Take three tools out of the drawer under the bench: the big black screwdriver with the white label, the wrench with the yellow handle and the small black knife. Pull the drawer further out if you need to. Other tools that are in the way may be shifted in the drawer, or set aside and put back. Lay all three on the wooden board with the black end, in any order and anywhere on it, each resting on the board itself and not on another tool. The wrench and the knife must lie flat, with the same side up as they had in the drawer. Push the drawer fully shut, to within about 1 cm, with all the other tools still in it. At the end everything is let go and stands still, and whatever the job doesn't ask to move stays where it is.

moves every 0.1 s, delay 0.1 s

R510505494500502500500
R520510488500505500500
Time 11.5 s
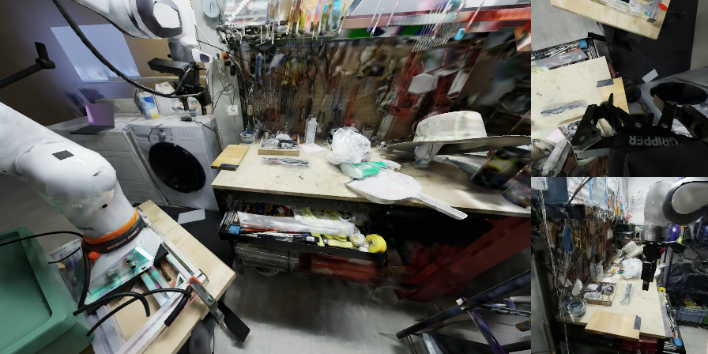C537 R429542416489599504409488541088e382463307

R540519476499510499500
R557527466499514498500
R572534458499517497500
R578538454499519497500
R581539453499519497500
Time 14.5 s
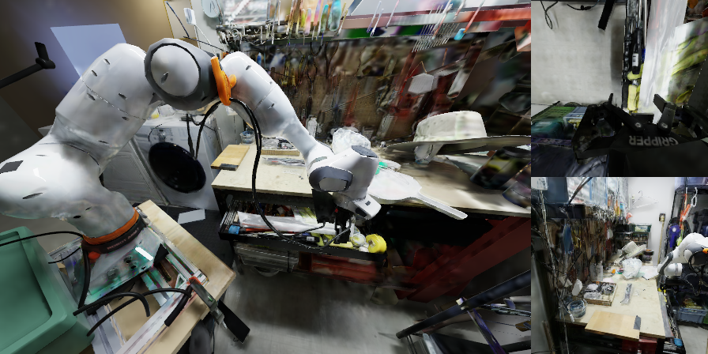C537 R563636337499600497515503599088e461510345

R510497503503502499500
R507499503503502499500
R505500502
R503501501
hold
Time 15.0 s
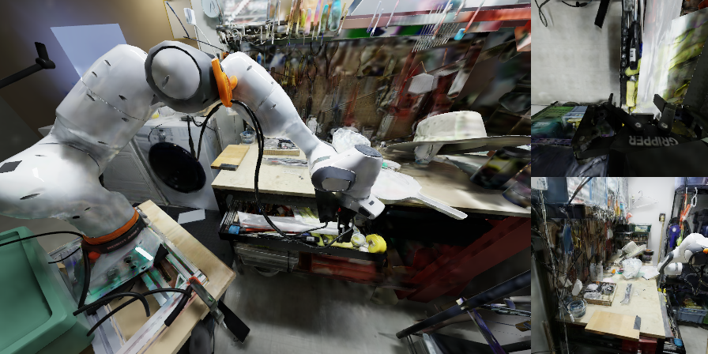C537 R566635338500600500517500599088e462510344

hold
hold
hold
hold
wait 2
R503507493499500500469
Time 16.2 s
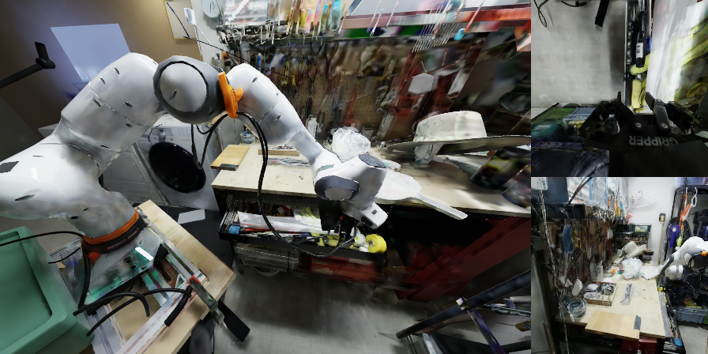C537 R567643332499600500519501598047e465517342

R509531494500498499478
R508528498500497498488
R509519500500497498500
R508511500500497497500
R508504500501498497500
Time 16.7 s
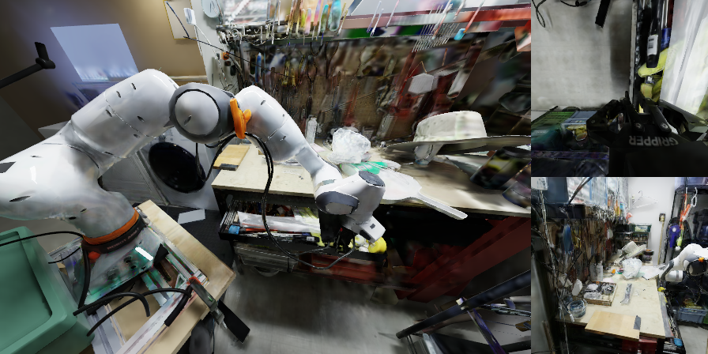C537 R567652331497600499519501598025e467524340

R508501500501498497500
R507500499501498497500
R506500499500498497500
R504501499500498498500
R502502500
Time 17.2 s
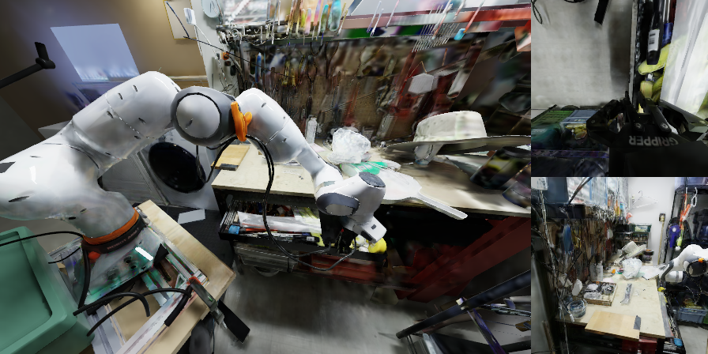C537 R569652331499600500518500598025e468525339

hold
hold
hold
hold
R500499500500500500475
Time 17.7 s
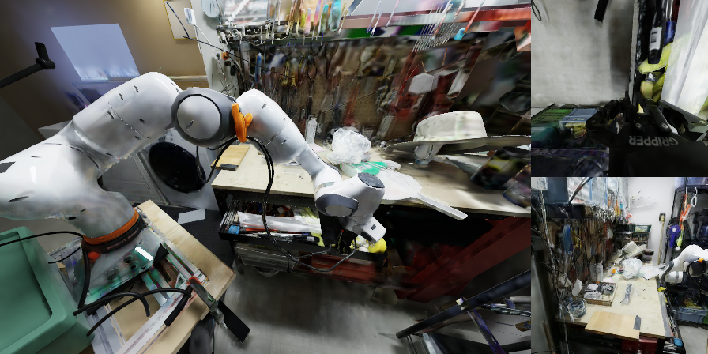C537 R569653331500600500517500599025e468526339

R500499500500500500475
R500499500500500500477
R500499500500500500487
hold
R500498502
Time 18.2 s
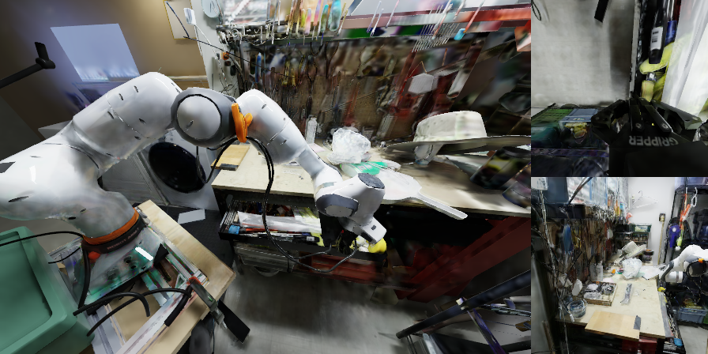C537 R569653331500600500517500599004e468525339

R500498502
R500498502
R500498502
R500498502
R500498502
R498498489
R495498476
R492498455
R488498433
R485499413
R483499398497501500497
R483498401496501500497
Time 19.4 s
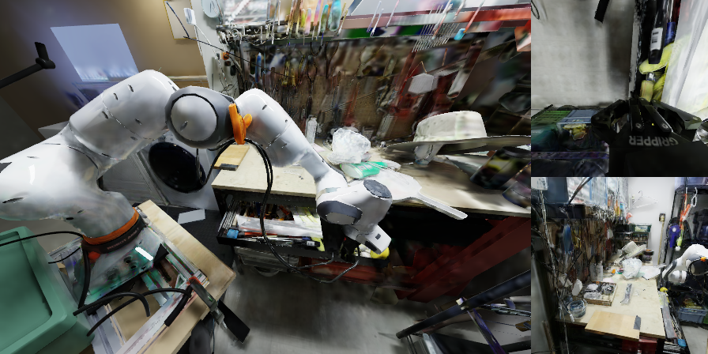C537 R567653320499600504516496599004e469524334

R485498411496501499497
R489498436496501498497
R493498461496501498497
R496498481496500498497
R498498494496500498497
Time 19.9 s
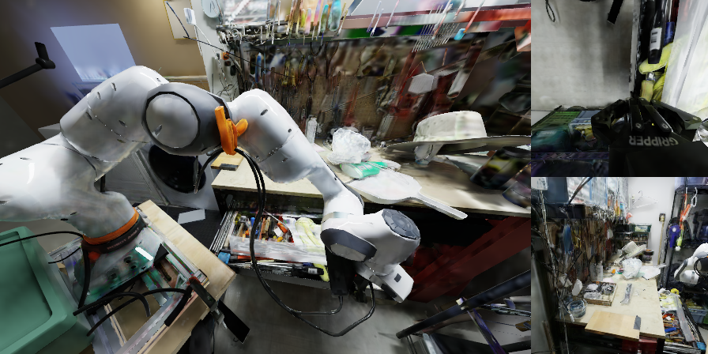C537 R564653298499600503517497598004e469522325

R499498498497500499497
R499498498497500499497
R499498498497500499497
R499498498497500499497
R499498498497500499497
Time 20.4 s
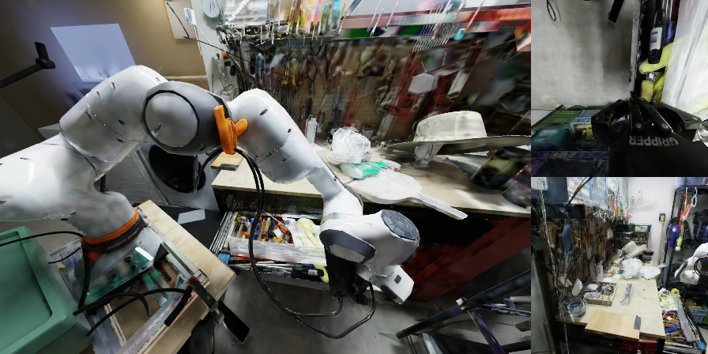C537 R564653298500600502517498599004e469522325

R499498499
R499498499
R499498499
R499498499
R499498499
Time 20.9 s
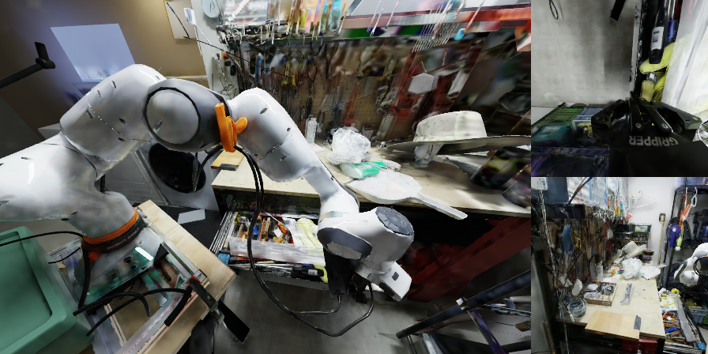C537 R564653298501600500517500599004e469521326

R499498499
R499498499500500501516
R499498499500500501516
R499498499500500501516
R497500499501500501506
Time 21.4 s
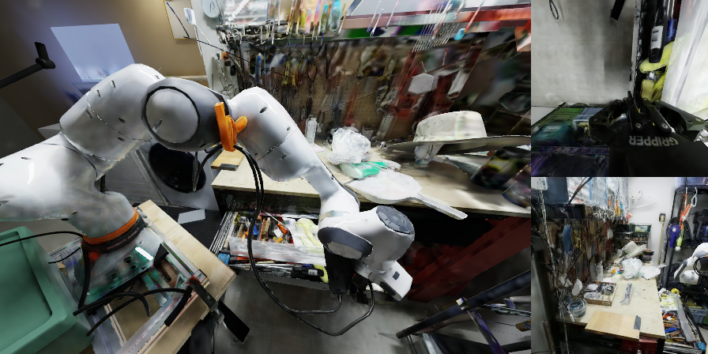C537 R565651298501600499517500598020e469521326

R496503500
R495505500
R495505500
R496504501
R498503501
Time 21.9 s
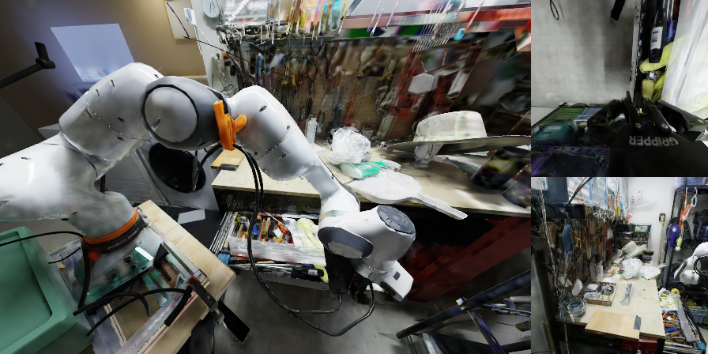C537 R563652298500600499518500598020e469521326

hold
hold
R502489501
R502477501500498500500
R505470505500497500493
R507467509500496500493
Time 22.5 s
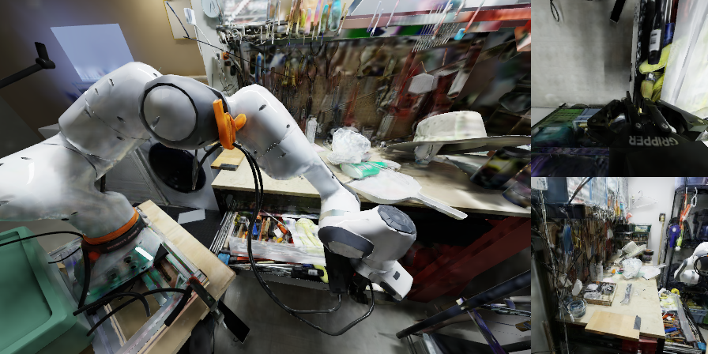C537 R564649298500600500517500599019e468520326

R510475514500496500483
R512485518500496500489
R511502518499497500489
R510516516
R510519520
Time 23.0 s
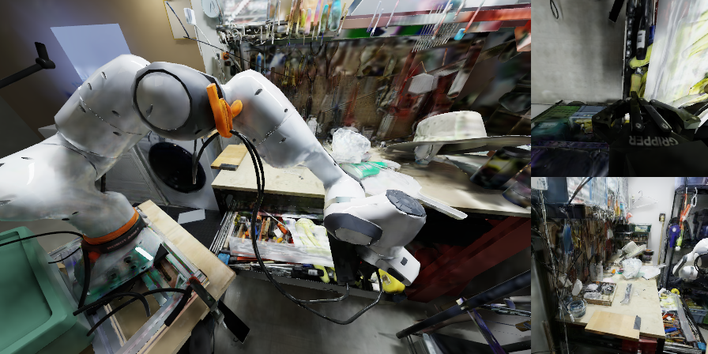C537 R566644304500600501513499599000e468517328

R512518524
R514511532
R516504538
R516498538
R514495537
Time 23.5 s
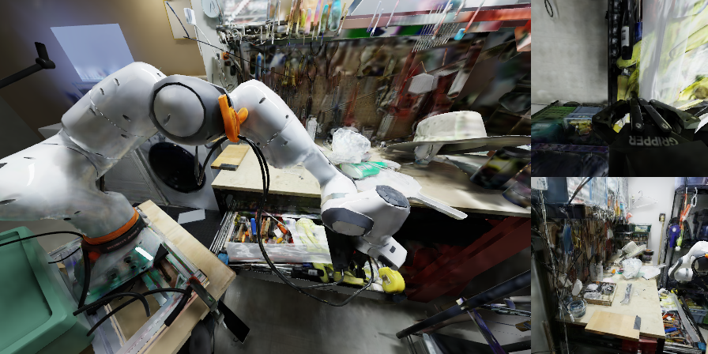C537 R568647315500600501512499599000e468520331

R510496516
R505497496
R501497475
R498496460
R497495459
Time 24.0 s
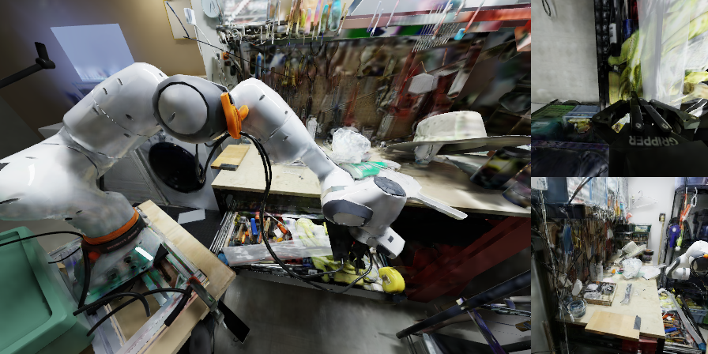C537 R570646314500600500514500599000e468520332

R495495463
R496496479
R496496492
R497496501
R498496504
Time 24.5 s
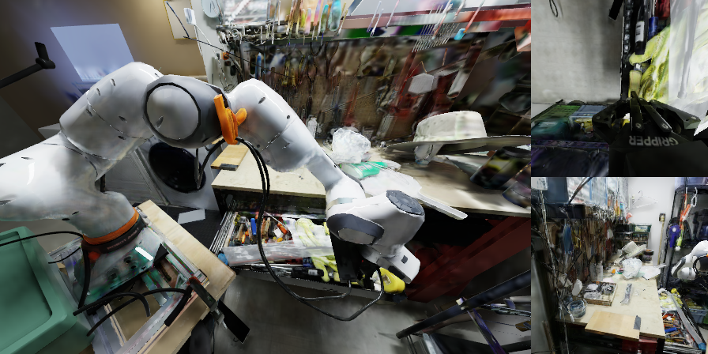C537 R569646304500600500514500599000e468520328

R498496504
R498496504
R498496504
R498496502
R498497501
R498499499
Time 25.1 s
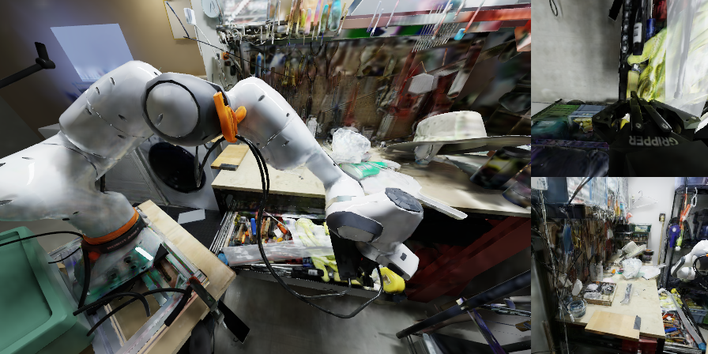C537 R569645305500600500513500599000e468520328

hold
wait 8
R502507498
R503514497
R503521496
R504527495
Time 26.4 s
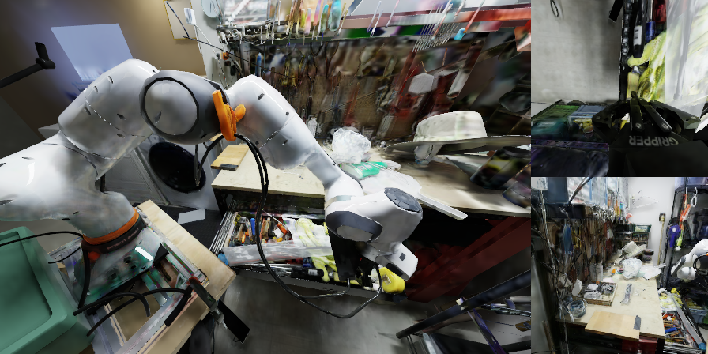C537 R567646305499600500513500599000e468520328

R507523499500500499522
R510518504500500499522
R513512509501500498540
R514509512501500498532
R512512507501501498515
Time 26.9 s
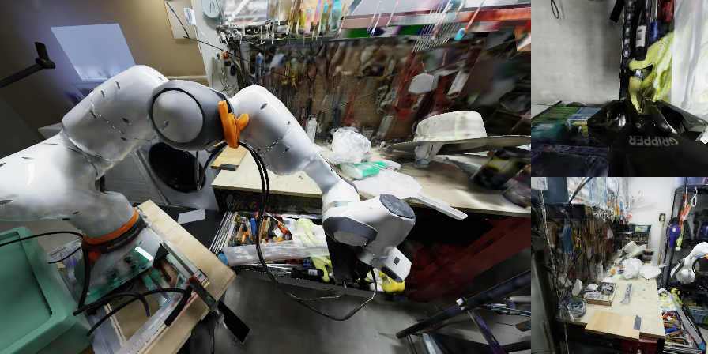C537 R567650306498600500512500599029e469522328

R511517502500501498507
R510519500
R510519500
R510516500
R511512501
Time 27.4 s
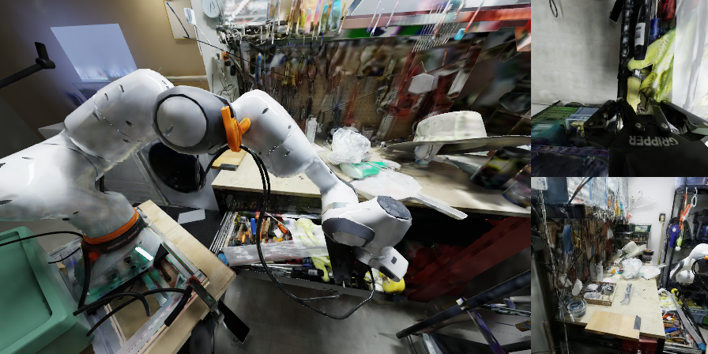C537 R567653306498600499512501599036e469524329

R511509501
R512508501
R511508501
R511508501
R509508501
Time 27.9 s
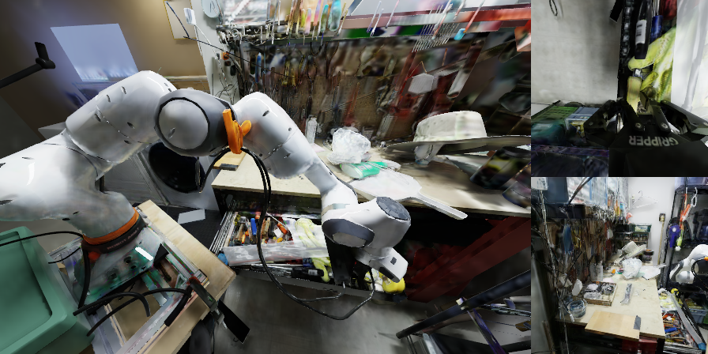C537 R568654306499600499512501599036e470525328

R507507501
R504504501
R502501501
R501499501
R500498502
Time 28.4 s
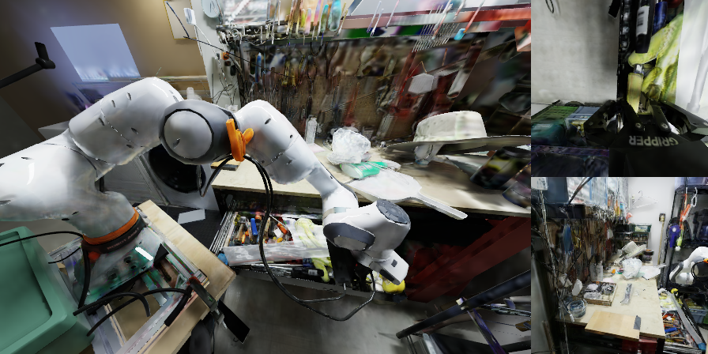C537 R570656306500600499513501599036e470528328

R499498502
R498499501
R498499501
R498499501
R498499501
R498499501
R498499500
R498499500500500501464
R498499500500500501464
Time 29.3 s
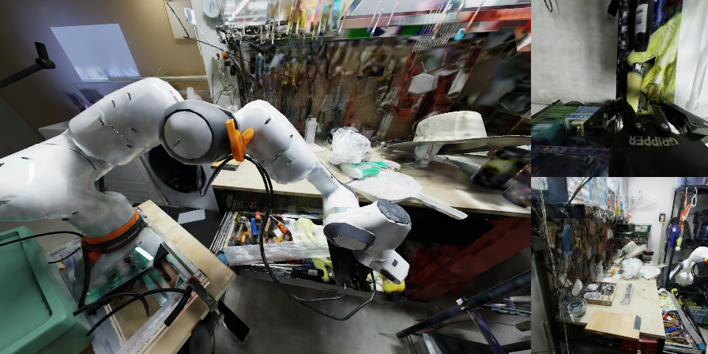C537 R570656306501600500513500599034e470528328

R498499500500500501466
R498499500500500501473
R498499500500500501473
R498499500500500501473
R498499500
R498499500
R498499500
R498499500
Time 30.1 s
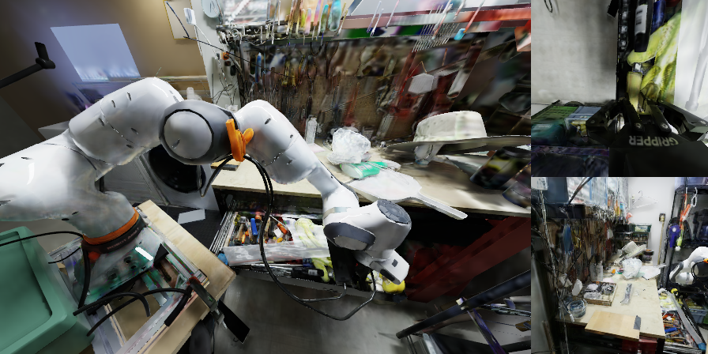C537 R570656306500600500513500599027e470528328

R499487500
R499476500
R499457500
R498441500
R492428506499496499490
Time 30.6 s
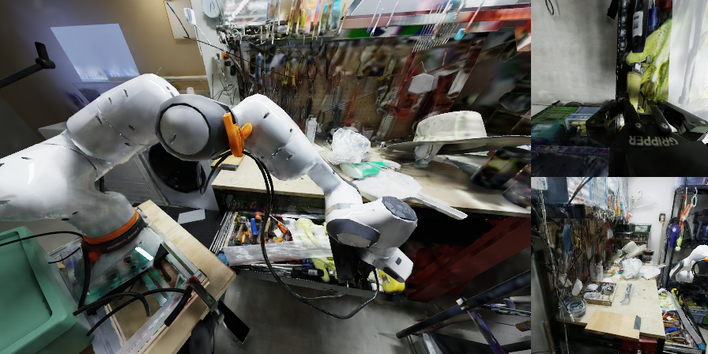C537 R571648306499600501514499599027e469522328

R484421513499491499490
R474415522499485500490
R465411527498481500490
R457411533498479500490
R452412536498478500490
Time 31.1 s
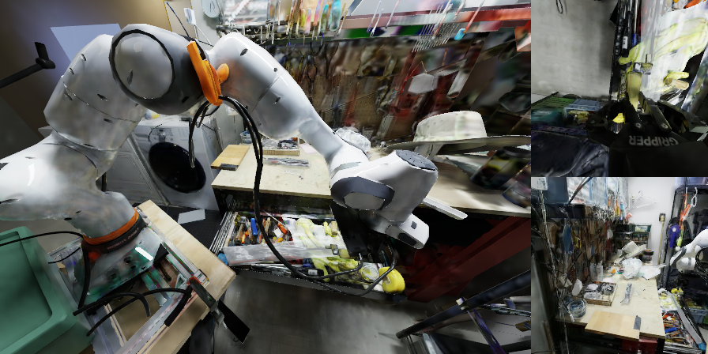C537 R567619315500600501499499600027e459502332

R444422543498476500490
R438432548498475500490
R432448555498474499490
R428461559499474499490
R426475563499475498490
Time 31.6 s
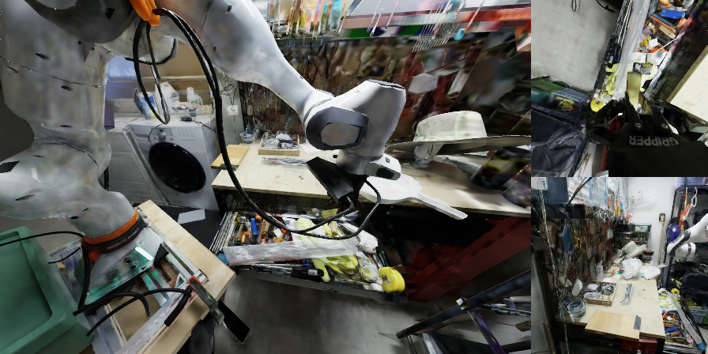C537 R548595336498600501471498596027e441481335

R426484564499476497490
R429490564499476496490
R431492564500476495490
R434493563500477494490
R436492563500478494490
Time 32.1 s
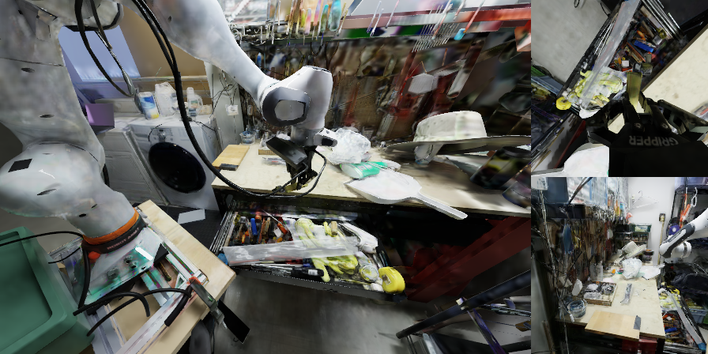C537 R521592364495600500445497583027e423470336

R438491563500478494490
R439491564501479494490
R441491565501479493490
R442492565501479493490
R443492565501480493490
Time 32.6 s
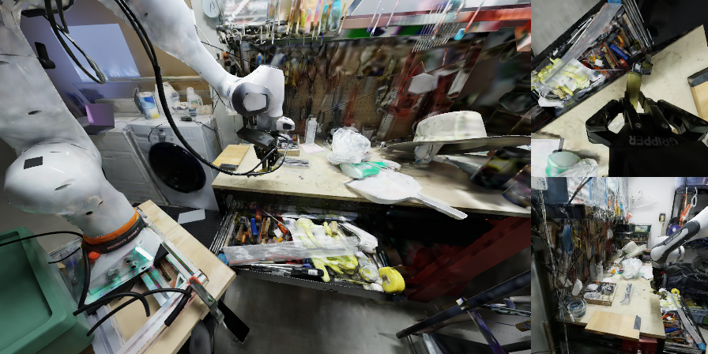C537 R495591390495600499424496565027e412466336

R444492566501480494490
R445492567502480494490
R446493568502480494490
R446493568502480494490
R447493570502480494490
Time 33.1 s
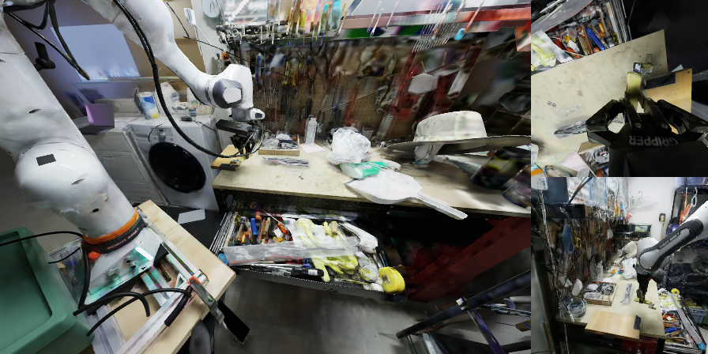C537 R469590416495600498409496542027e405465338

R452496570503479495490
R456499570503479495490
R472517556502485496490
R487533543502491496490
R502538529502496496490
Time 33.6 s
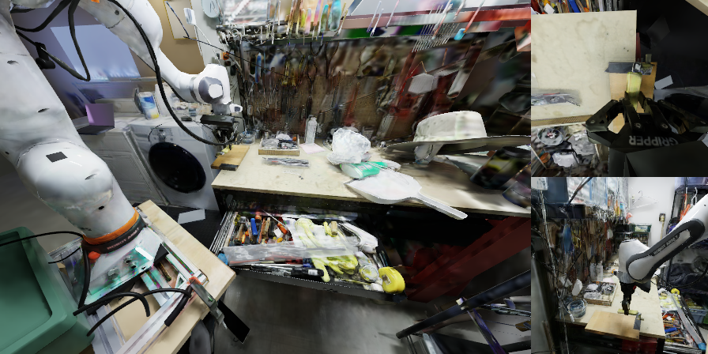C537 R448591436497600498402497521027e404466344

R510537520502498496490
R512529517502499496490
R512521516503499496490
R512511516503499496490
R512504515503500496490
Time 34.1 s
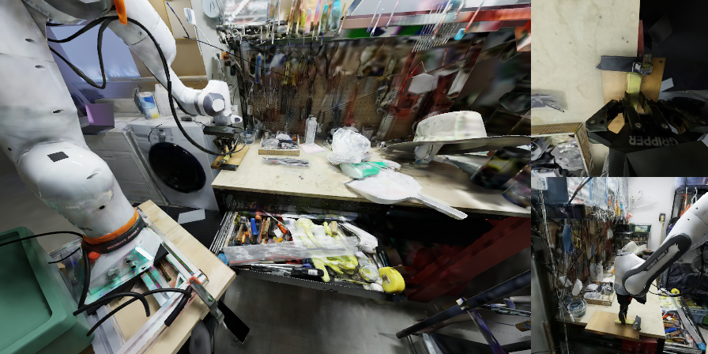C537 R448603437496600497402497520027e408469351

R512500515503500496490
R511500514503500496490
R511500513503499496490
R510500513503499496490
R509500511503500497490
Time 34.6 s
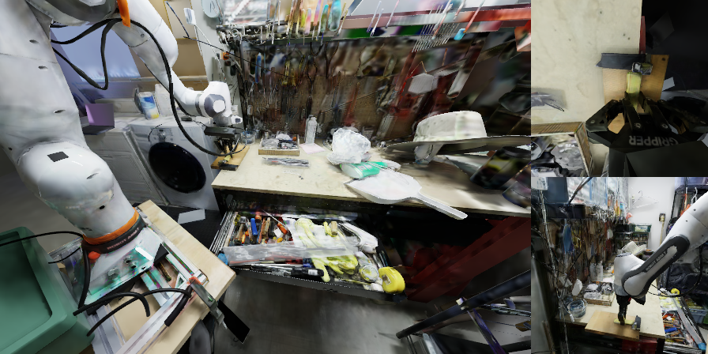C537 R449603439498600498402499519027e408470352

R506501508
R503501504
hold
hold
hold
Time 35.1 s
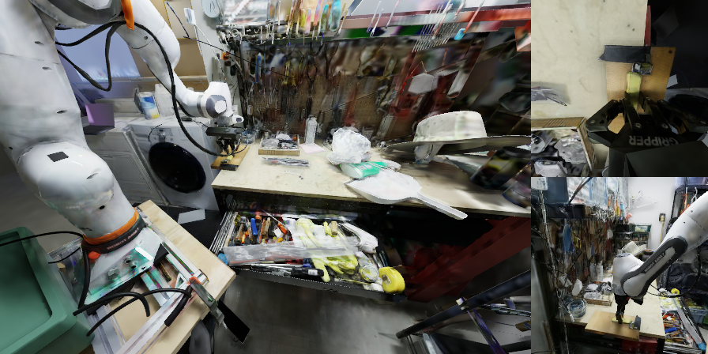C537 R451604441500600500402500520027e409470353

hold
R499499499500500500514
R499499499500500500513
R499499499500500500513
R499500499500500500507
R499500499
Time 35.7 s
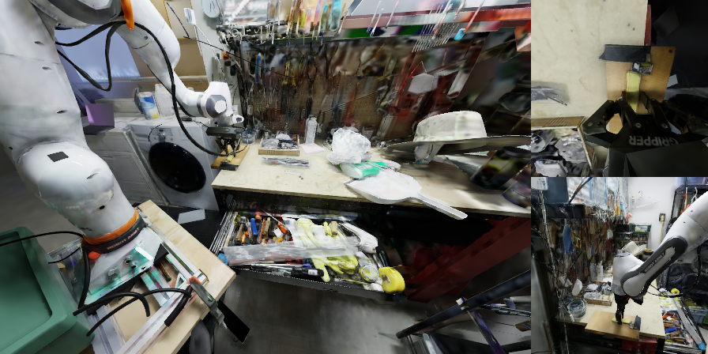C537 R451603441500600500402500520040e408470352

R499500498
R499500498
R499500498
R499500498
R499500498
R499500498
R499488498
R499476498
R506459487499502500500
R513445475499505501500
R529455452499512501500
R541470433499517502500
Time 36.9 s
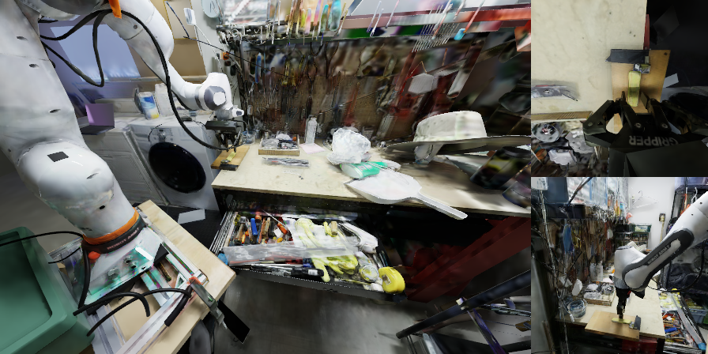C537 R456591437502600500403502524040e406467346

R547488418500520502500
R547499412500522503500
R545503414501522503500
R545502418502521503500
R546501422502521502500
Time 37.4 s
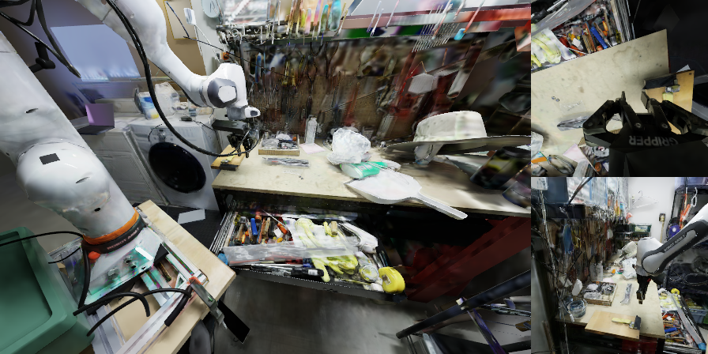C537 R477589405501600498413502550040e404464334

R547501423503520501500
R548501424503520501500
R550502423503519501500
R551502424502519500500
R552502425502519500500
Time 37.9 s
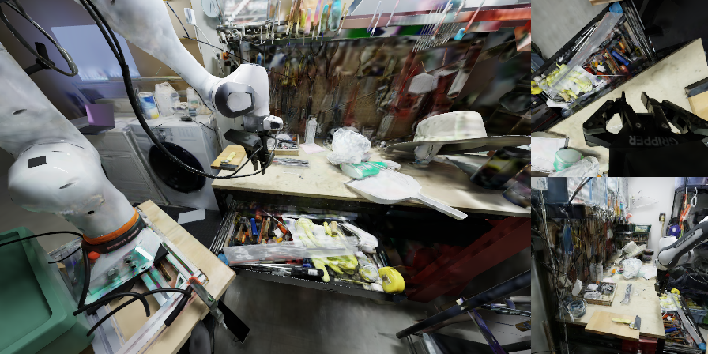C537 R496590374500600498431502573040e406463328

R554503426502519500500
R558504427502519501500
R562507428502520501500
R564510428501520501500
R563522429501522501500
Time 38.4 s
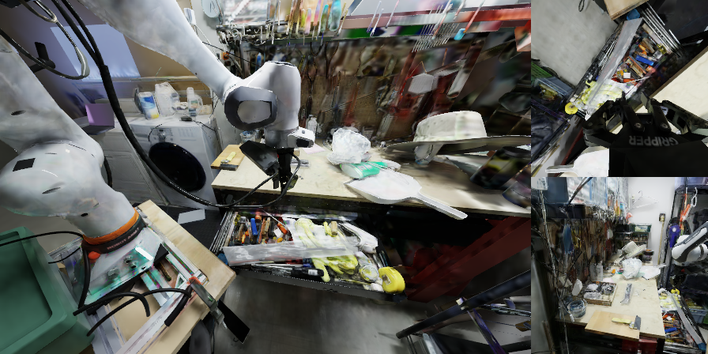C537 R515589343502600499454501589040e413465326

R561532430501523502500
R555553438501524502500
R551569444500524501500
R540587458500523501495
R532598468500522501495
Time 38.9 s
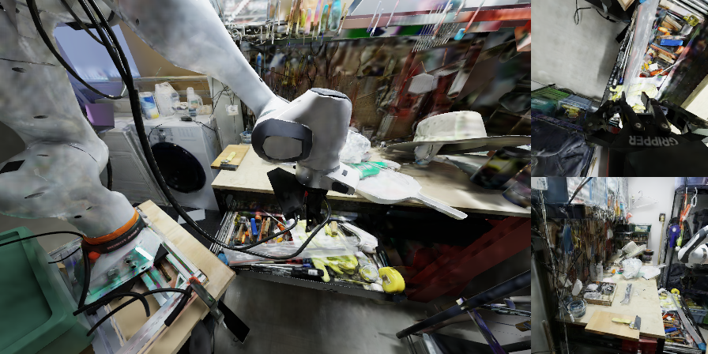C537 R530605318501600500486500599039e431474330

R524598478500520501495
R520594485501519501500
R517575491501515500500
R516558495502512499500
R515535499502508499500
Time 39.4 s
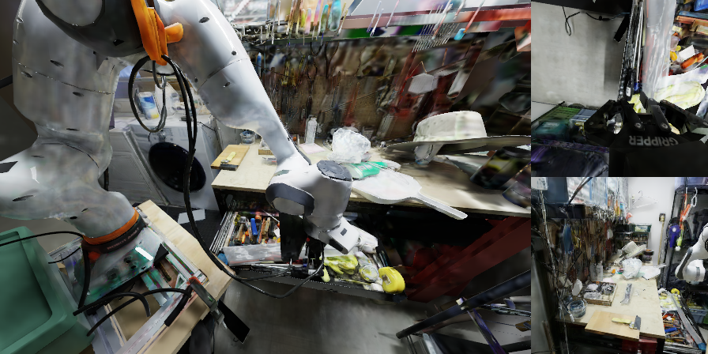C537 R533635310499600497507503600035e450489335

R513519502503505499500
R511509503503503499500
R510505504504502499500
R508505504504502499500
R506506504504502499500
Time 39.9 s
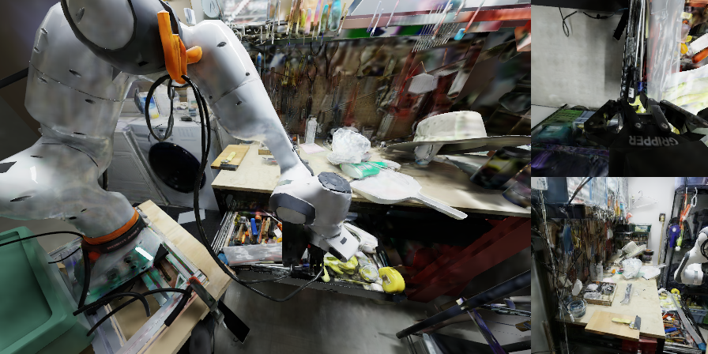C537 R535638310500600498511502599035e454494335

R504506502
R503505501
R502504500
R501502500
hold
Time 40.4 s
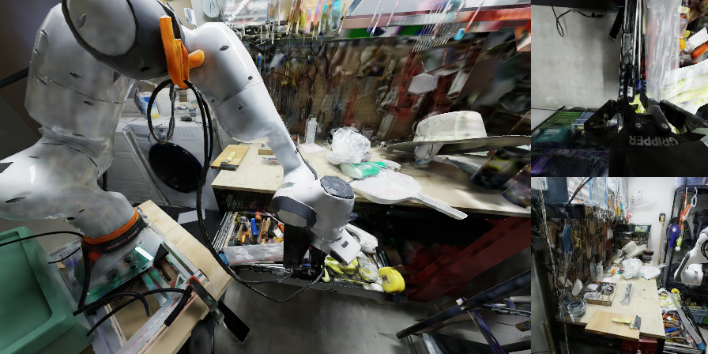C537 R536640310500600500512500599035e455495334

hold
hold
hold
R499508501
R499518501
R500524502
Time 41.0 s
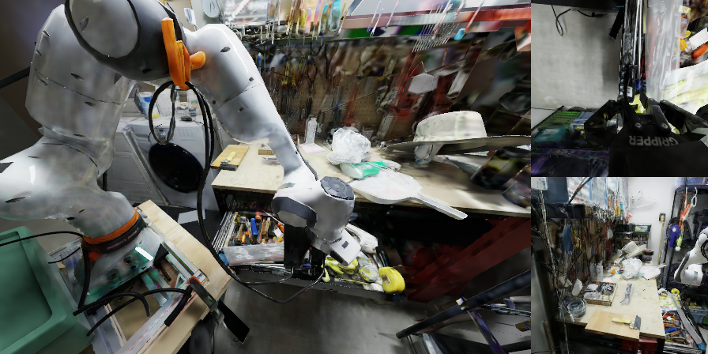C537 R536641311500600501512499599035e456496334

R501528502
R503527501
R504526501
R504520500
R504516499
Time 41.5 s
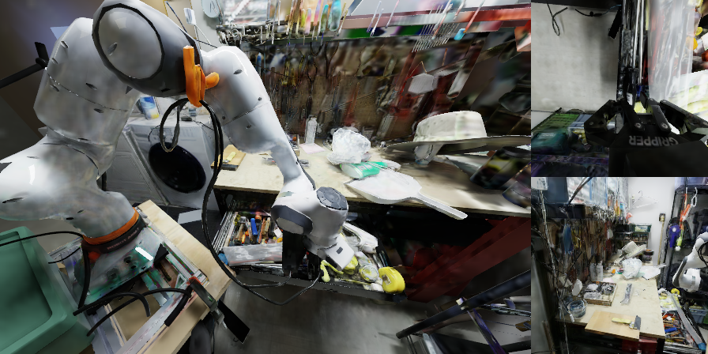C537 R536651312500600501512499599035e459501334

R504509498
R503504498
R503501499
R502500499
hold
